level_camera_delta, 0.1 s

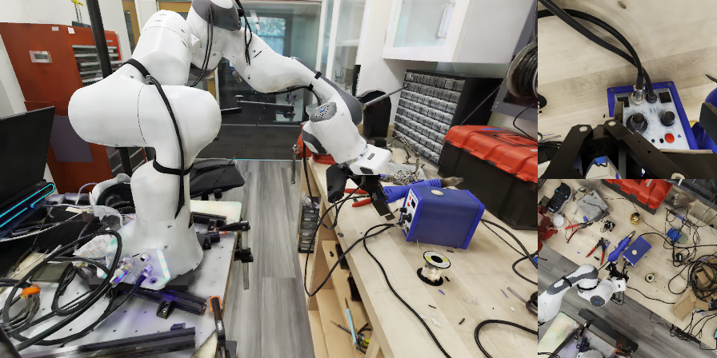R 345 388 623, 63 78 3, 15 -16 98, 75. Camera 465, 1 44 90, 100 -3 0

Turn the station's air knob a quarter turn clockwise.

R503502520508505504459
